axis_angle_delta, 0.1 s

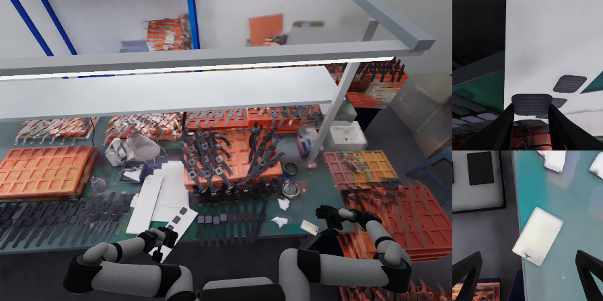R 331 -437 102, 4 49 -87, 100 -8 0, 89. L 334 286 57, 41 -18 -89, 45 89 3, 32. Camera -47 31 1179, 63 -3 -78, -6 -100 -1

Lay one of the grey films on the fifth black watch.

right position: 0.0 0.0 0.0; rotation: -0.69 -0.70 -0.17 0.1
left position: 0.3 -2.8 0.9; rotation: -0.11 -0.29 0.95 8.3; gripper: 2.6
